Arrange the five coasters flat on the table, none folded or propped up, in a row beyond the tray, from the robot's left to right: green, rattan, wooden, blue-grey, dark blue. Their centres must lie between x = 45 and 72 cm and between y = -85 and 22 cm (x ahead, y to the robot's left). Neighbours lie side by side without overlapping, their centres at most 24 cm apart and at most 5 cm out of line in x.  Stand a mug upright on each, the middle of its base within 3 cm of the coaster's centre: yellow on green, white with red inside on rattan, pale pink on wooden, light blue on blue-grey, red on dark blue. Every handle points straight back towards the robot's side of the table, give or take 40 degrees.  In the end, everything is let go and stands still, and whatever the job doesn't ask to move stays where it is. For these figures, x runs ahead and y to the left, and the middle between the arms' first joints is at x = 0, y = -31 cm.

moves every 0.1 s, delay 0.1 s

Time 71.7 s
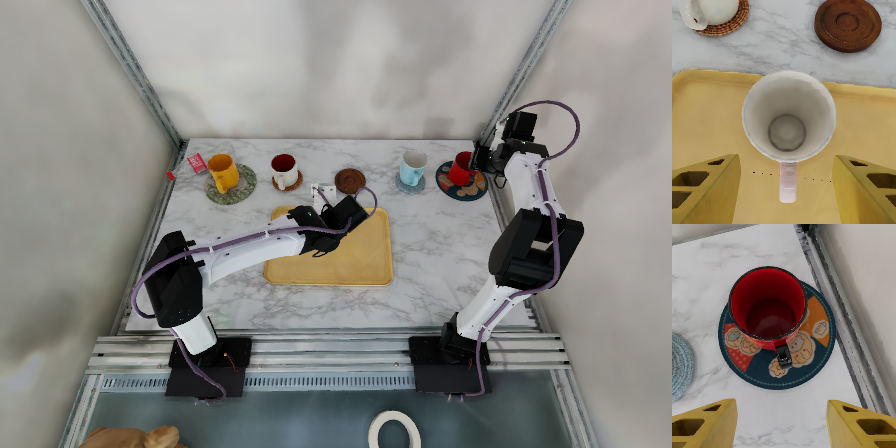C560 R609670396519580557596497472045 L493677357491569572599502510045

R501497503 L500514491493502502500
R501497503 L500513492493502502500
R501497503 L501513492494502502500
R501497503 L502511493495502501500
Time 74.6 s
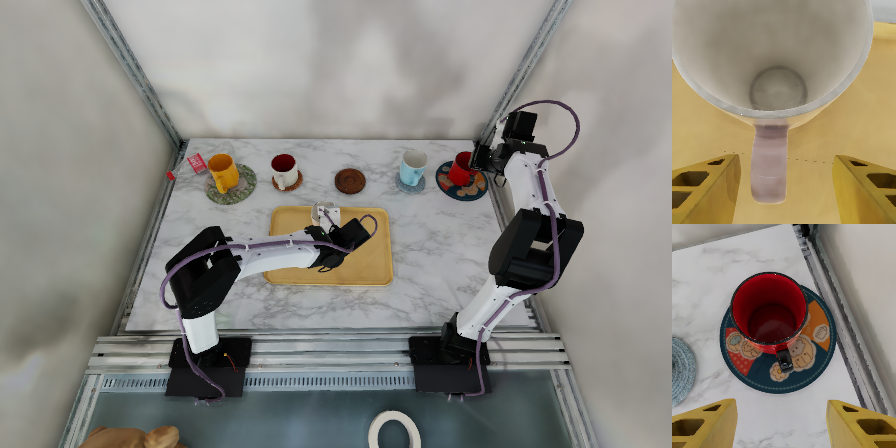C560 R610669397520579558596497472045 L496699353491574567599503510045

L496504505502498502460
L497502503501499501460
L498500502501499501476
L499500501500500500487
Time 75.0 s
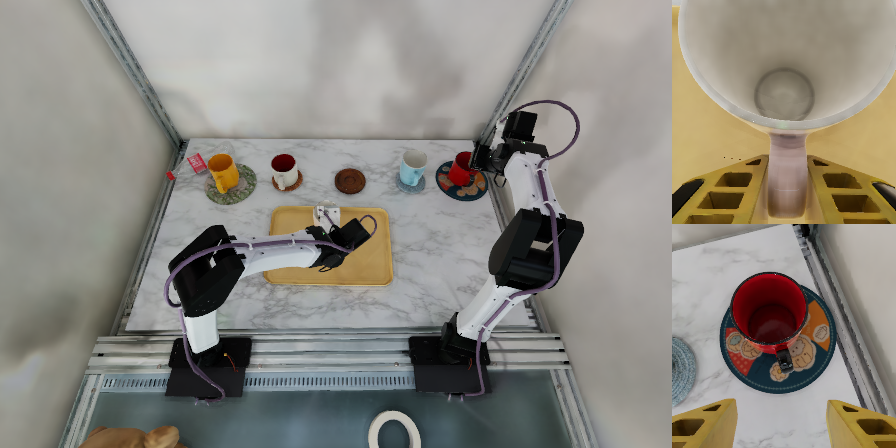C560 R610669397520579558596497472045 L495700355489573567599504511014

L499500500500500500487
L499499500500500500487
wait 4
L499490500
L499480500
L499468500
L500456501
L503445501
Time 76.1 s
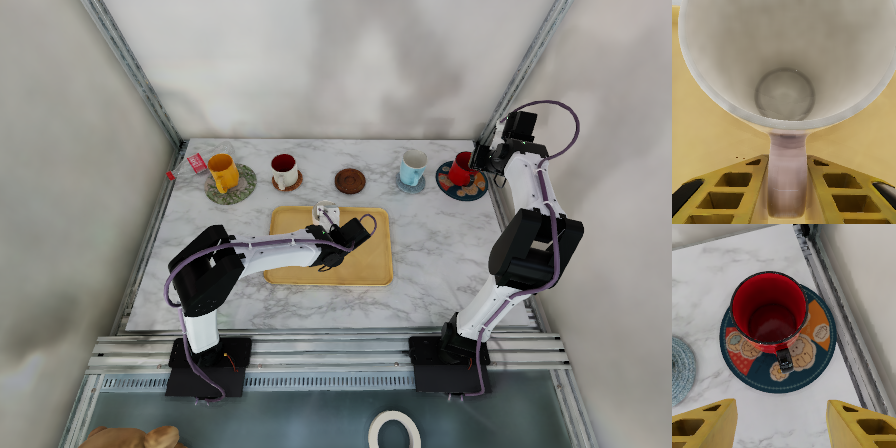C560 R610669397520579558596497472045 L494699354487574566599508512014

L506436502503500496490
L508442503504500494490
L507452502505500493490
L504464501505500494490
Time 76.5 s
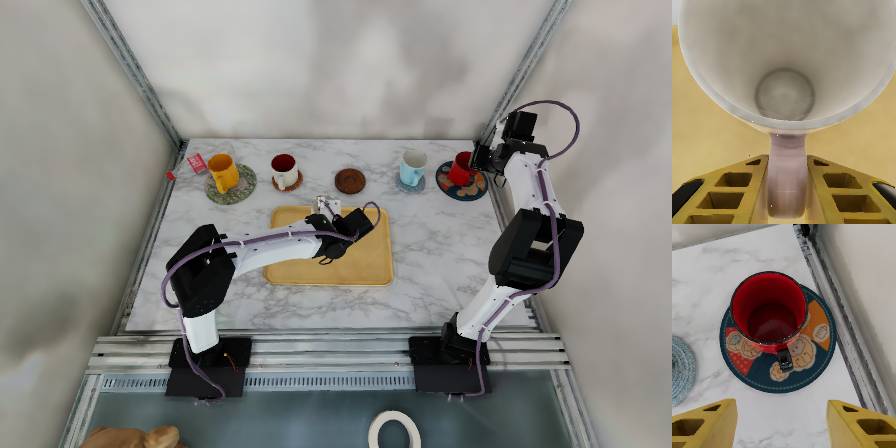C560 R610669397520579558596497472045 L494692355485575564599510512014

L504469500504500494490
L506469501505500494490
L507468502505500493490
L508470503505500493490
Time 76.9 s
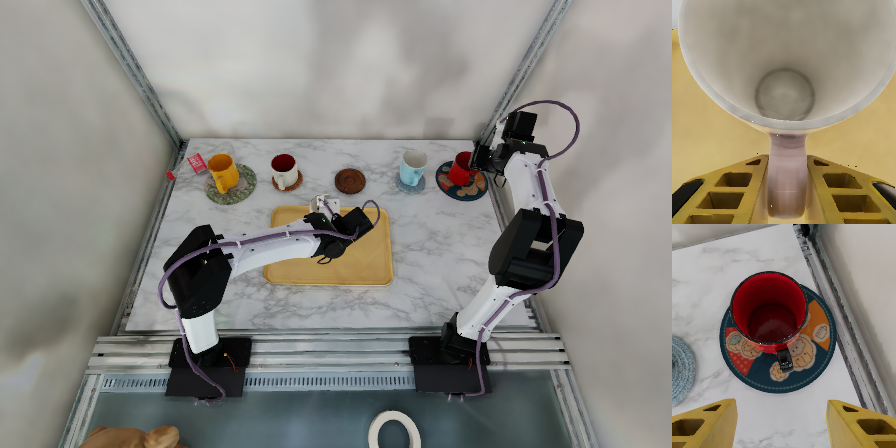C560 R610669397520579558596497472045 L493690354484575564599511511014

L508476503504500494490
L505488502503500497490
hold
L499504500
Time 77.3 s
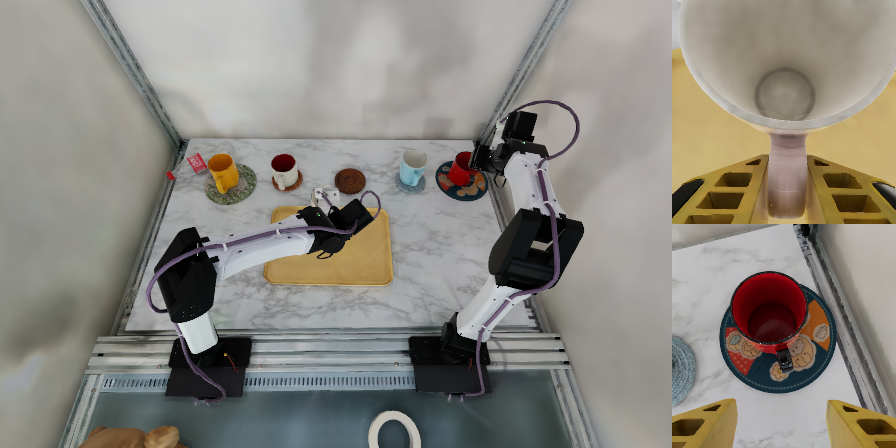C560 R610669397520579558596497472045 L495682355489573567599504512014

L499504500
L499504500
L499504500
L499504500
L499504500
L499504500
L499504500
L500504499
L500505499
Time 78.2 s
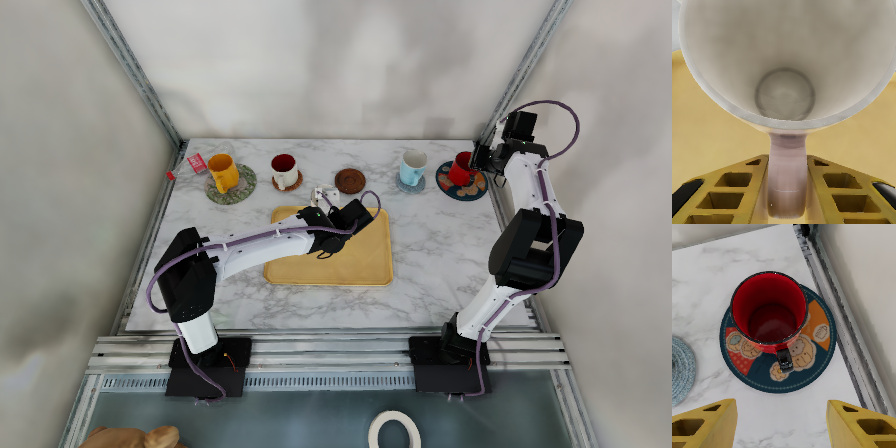C560 R610669397520579558596497472045 L495682356489573568599504512014

L500505499
L500505499
L500504500
L500503500
L501503500
L501503500
L506502514500503499490
L512500528500505498490
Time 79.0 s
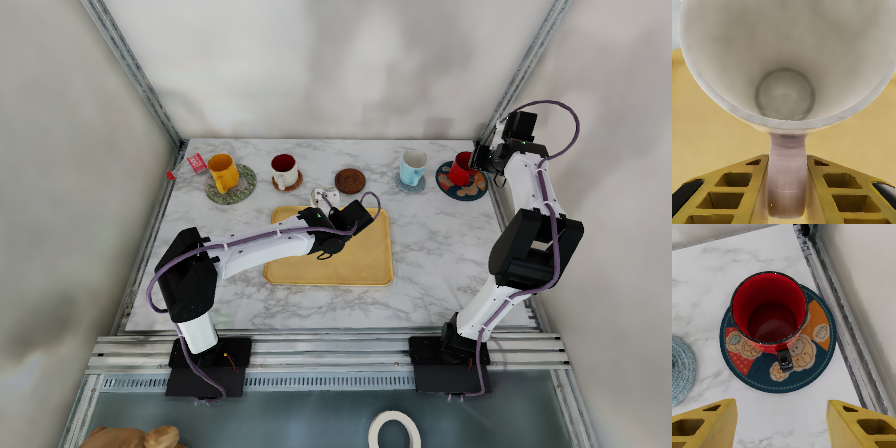C560 R610669397520579558596497472045 L495683355488573567599505512014

L516498535500507497490
L520492543500509496490
L525485547502511494490
L525482536502510493490
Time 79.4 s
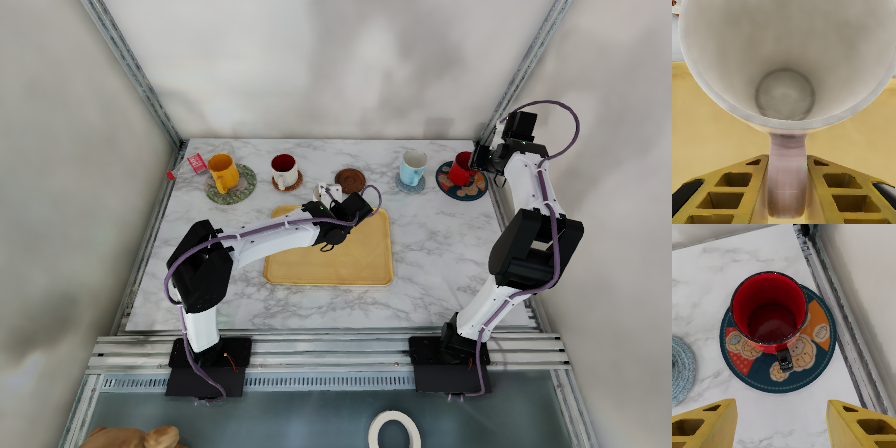C560 R610669397520579558596497472045 L496687364488574567599508509014

L526483537502511493490
L527484539502512493490
L524485533502511493490
L524483538502511493490
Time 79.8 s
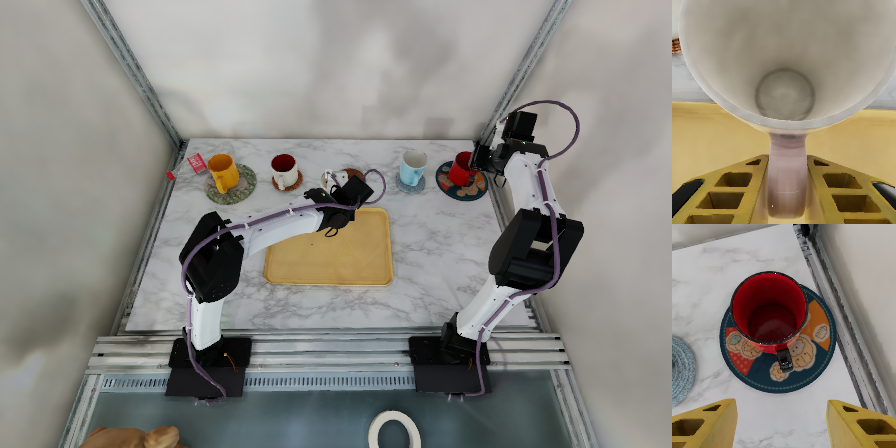C560 R610669397520579558596497472045 L500686374493573568600506504014

L526481540502512493490
L525481534502511493490
L523482536502512493490
L524482539502513493490
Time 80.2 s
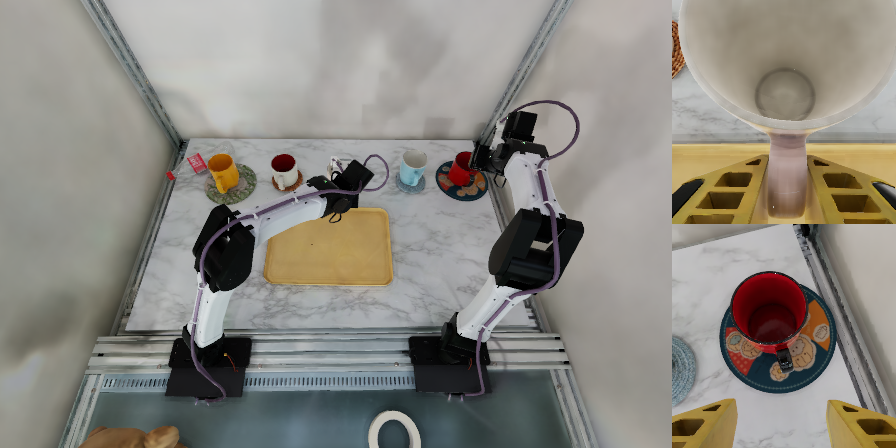C560 R610669397520579558596497472045 L504685383498573568600504498014

L523482533502511493490
L522483535502512494490
L522483537502513494490
L526482544503515493490
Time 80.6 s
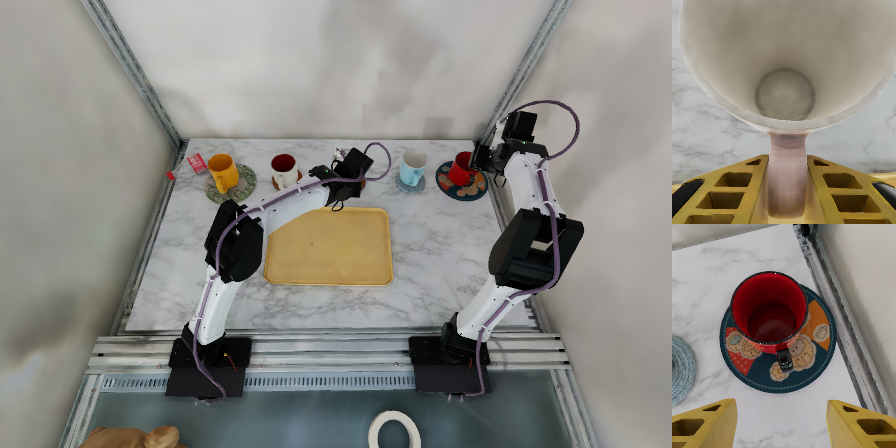C560 R610669397520579558596497472045 L508685393503573568600503493014

L523497540502514494490
L519511532502513495490
L516511520501511495490
L517507513502510494490
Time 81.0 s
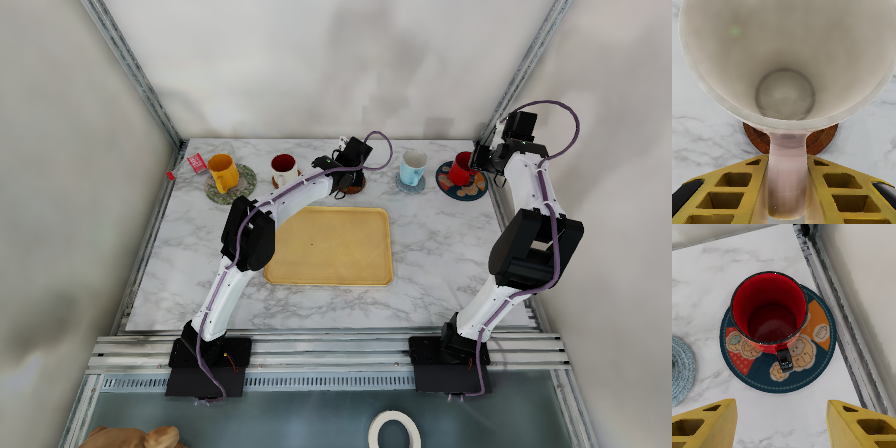C560 R610669397520579558596497472045 L511690403507573568599503487014

L518498511504509492490
L517496512506508491490
L516501511505507491490
L514505507502507492490
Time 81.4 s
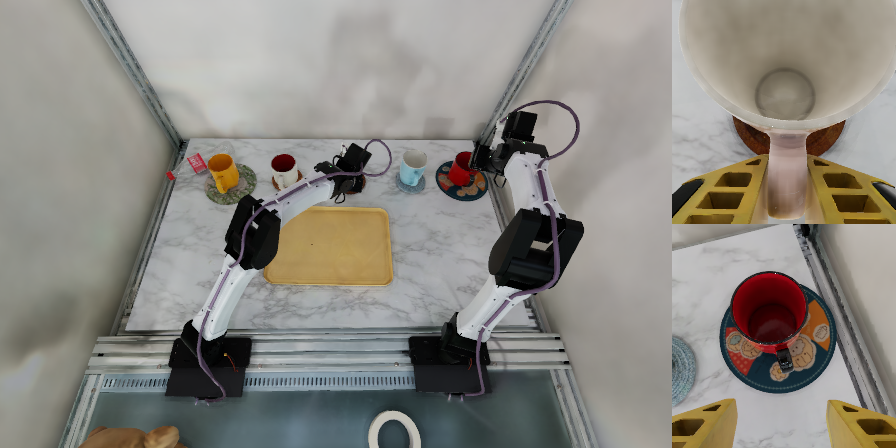C560 R610669397520579558596497472045 L511697404508574567599504484014

L513506505501507493490
L509515499497507496490
L505527492491508499490
L503531488489508500490
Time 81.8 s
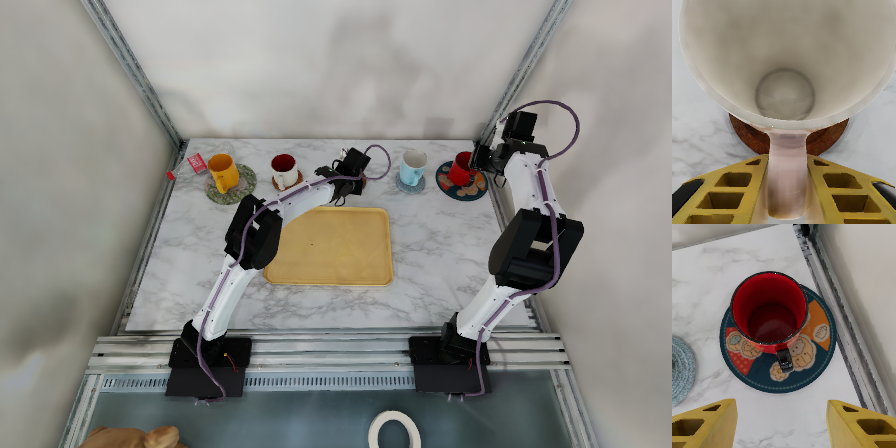C560 R610669397520579558596497472045 L512699404509573567599503484014

L501535485487508501490
L500538483486508502490
L500538483486508502533
L500538484486508502533
L500537484486508502524
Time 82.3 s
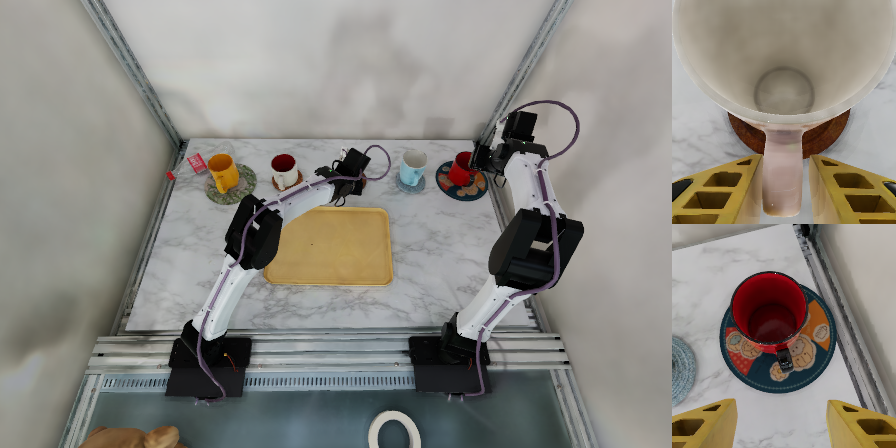C560 R610669397520579558596497472045 L512700404509574566599503483033

L500531486488508501500
L501525488490507500500
L501523489490507500500
L502513490492506500500
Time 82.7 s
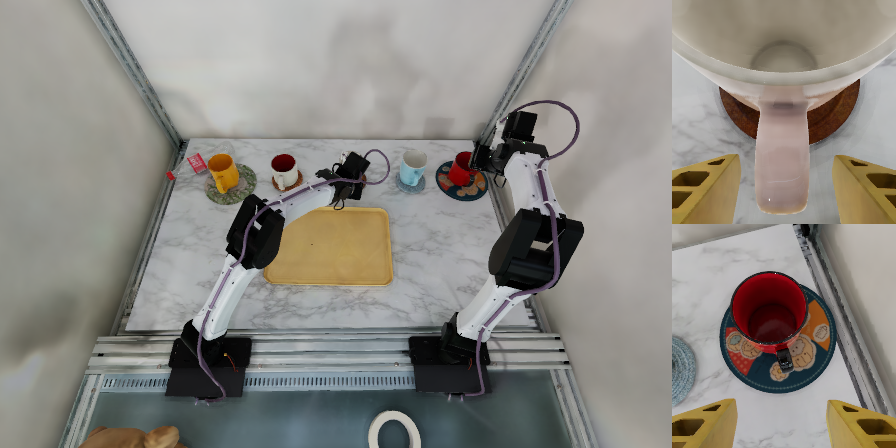C560 R610669397520579558596497472045 L511705402509577563598504482045

L502504491493505499500
L503486492496504499500
L504470492497503498500
L505456493499503497500
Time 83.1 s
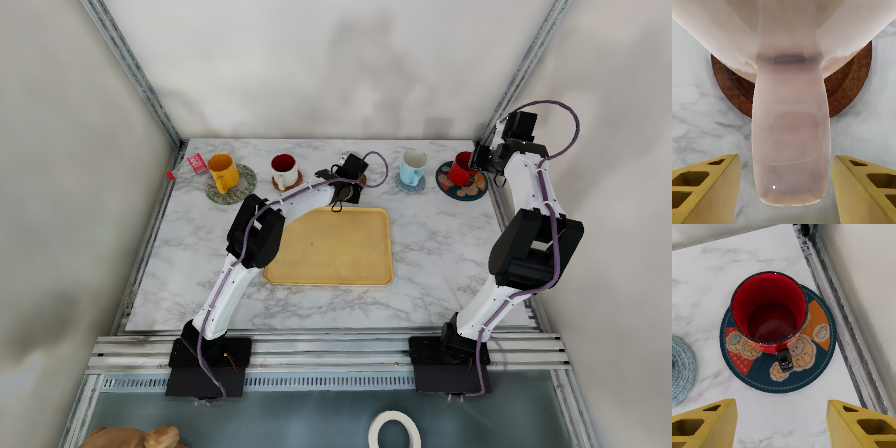C560 R610669397520579558596497472045 L510708399508582557598505479045

L507442495501503496500
L507434494504503495500
L506427492506504494500
L504422491509506494500
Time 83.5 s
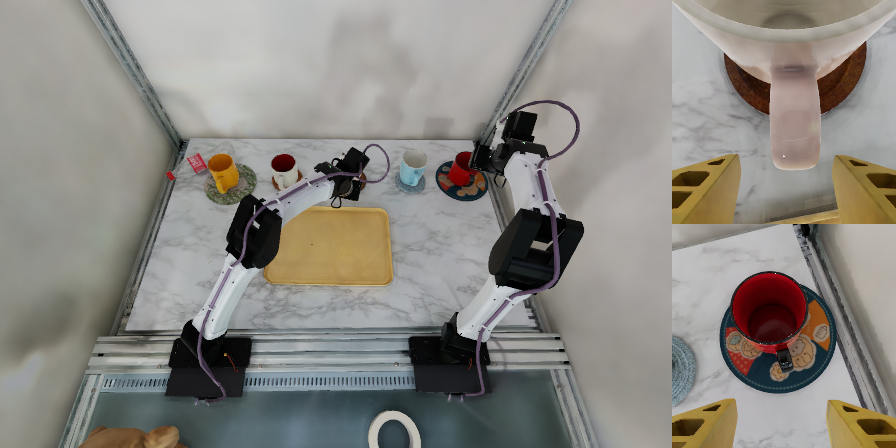C560 R610669397520579558596497472045 L509702398507583555597506478045

L503417493512507493500
L502421493513508493500
L500430493512508494500
L503449496509506495500
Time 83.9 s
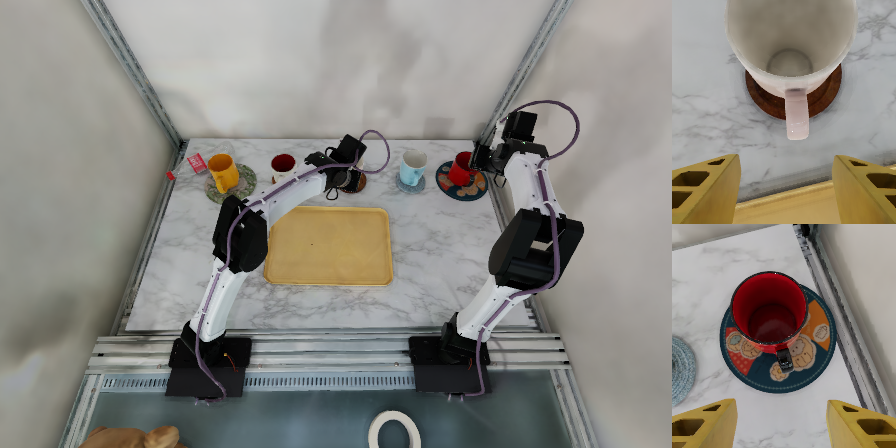C560 R610669397520579558596497472045 L508686396511579560596506474045

L506462498508505494500
L508470499506504494500
L508470499506503494500
L510465499506503493500
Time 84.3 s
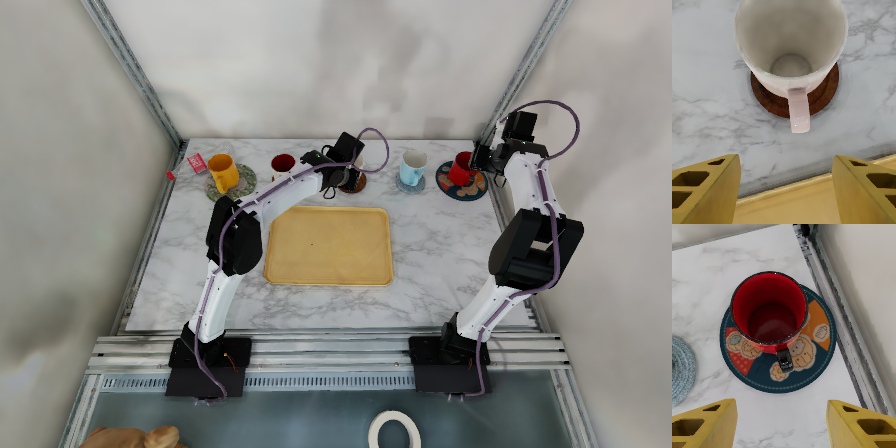C560 R610669397520579558596497472045 L507684395512578561595508471045

L510466499506502493500
L508467500506502493500
L507473501505501494500
L506483501503501496500
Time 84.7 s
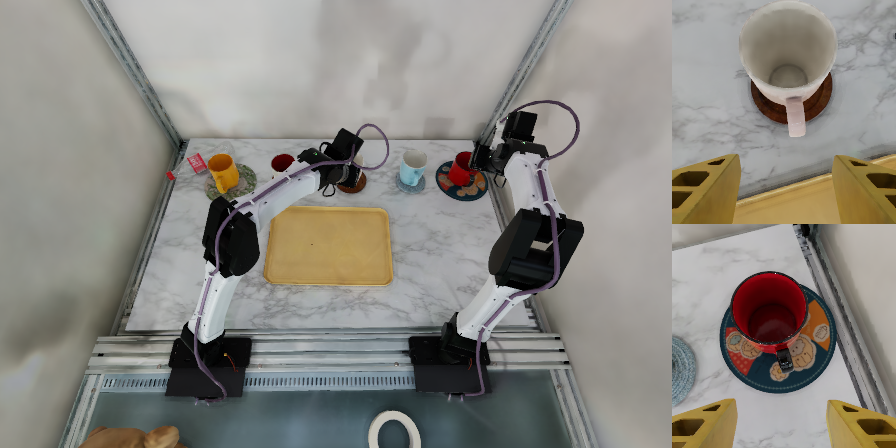C560 R610669397520579558596497472045 L508678396515576564595506471045

L504496501
L503502500
L503503500
L502503500
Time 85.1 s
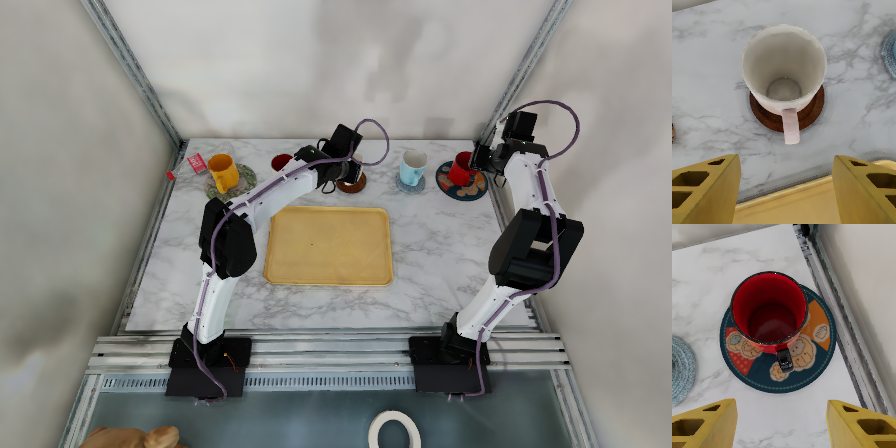C560 R609669397520579558596497472045 L508674396517574565595504471045

L502504500
L500506500
L500506500
L500507500
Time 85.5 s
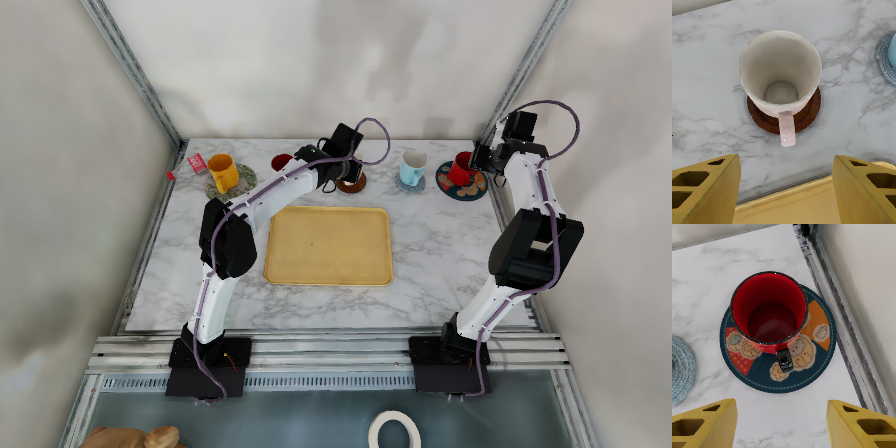C560 R609669397520579558596497472045 L509673396518573566595503470045

L499507500
L499508500
L499508500
L499508500
L499508500
L499507500
L499505499
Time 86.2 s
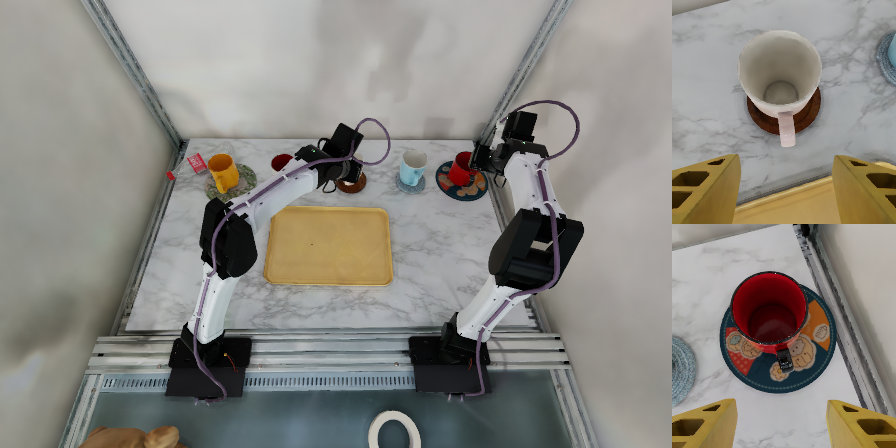C560 R609669397520579558596497472045 L509674396518573566595503470045

L499503499
hold
hold
hold
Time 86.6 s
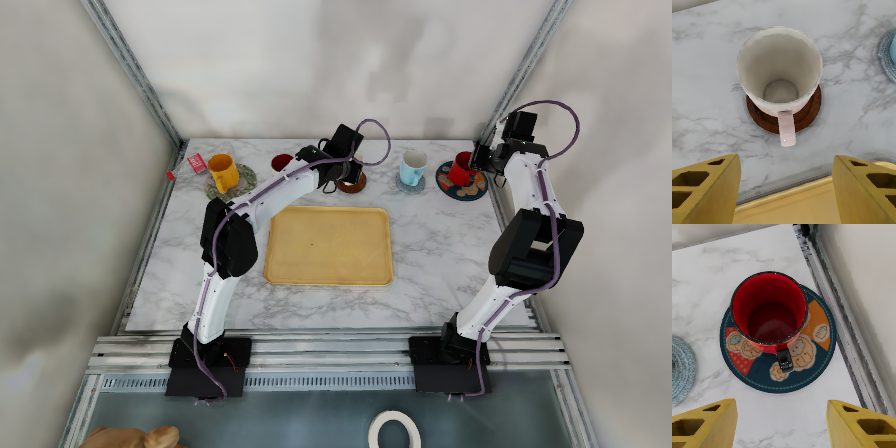C560 R609669397520579558596497472045 L509674396518574565595504470045

hold
hold
hold
hold
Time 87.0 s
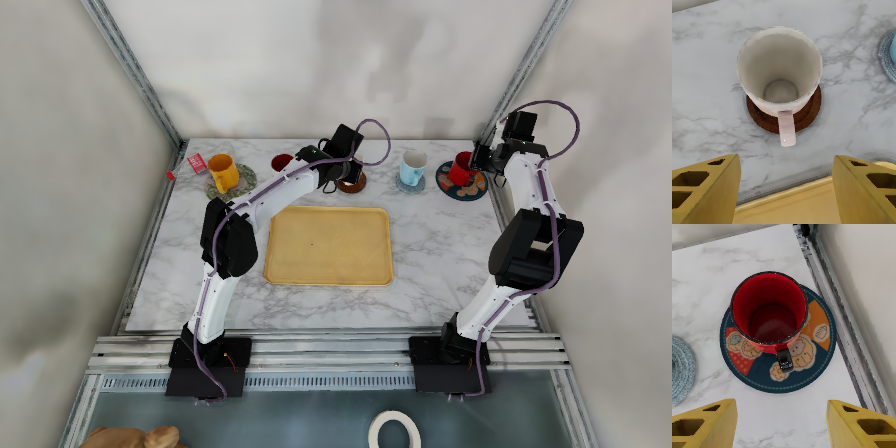C560 R609669397520579558596497472045 L509674396518574565595504470045

hold
hold
hold
hold
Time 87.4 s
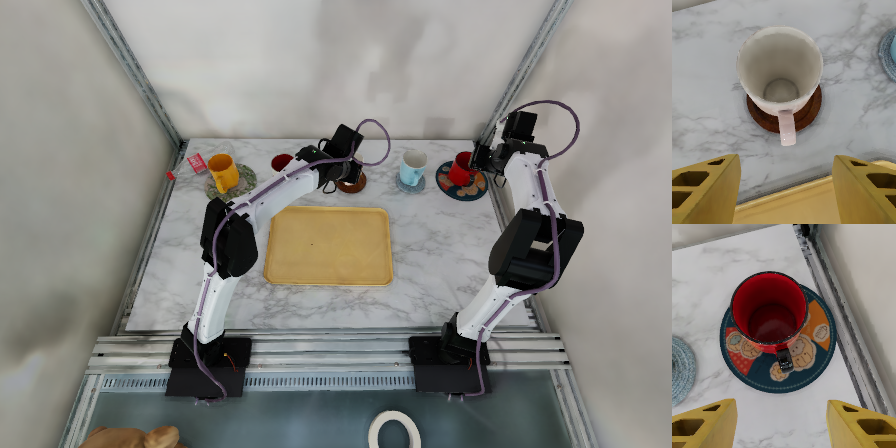C560 R609669397520579558596497472045 L509674396518574565595504470045

hold
hold
hold
hold
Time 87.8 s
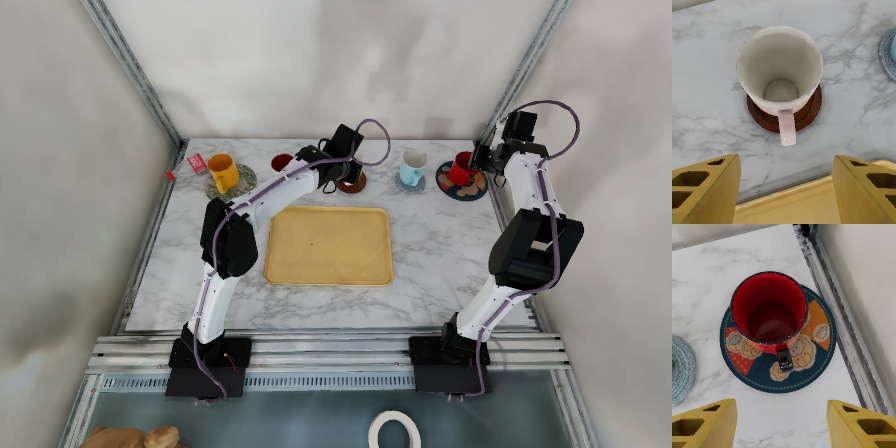C560 R609669397520579558596497472045 L509674396518574565595504470045

done
